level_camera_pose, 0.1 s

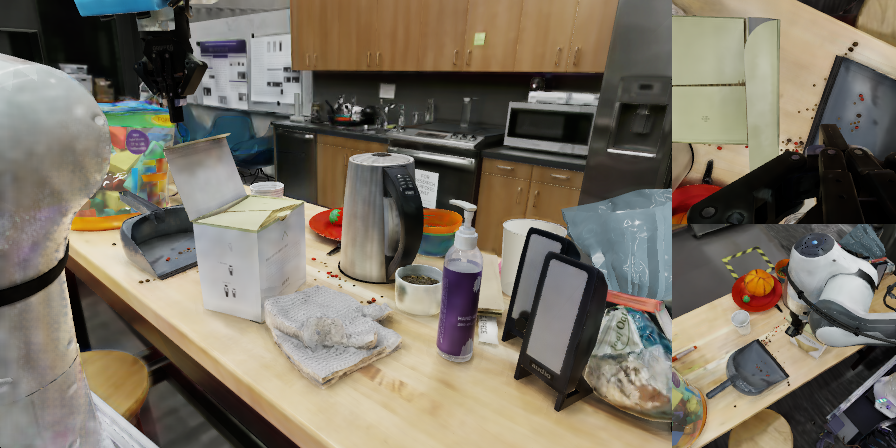R -259 63 725, 1 100 1, -93 0 38, 0. Camera 364, 0 33 95, 100 0 0
R435516431501600501407500538000

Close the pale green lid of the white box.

R436517432501600500407501538000
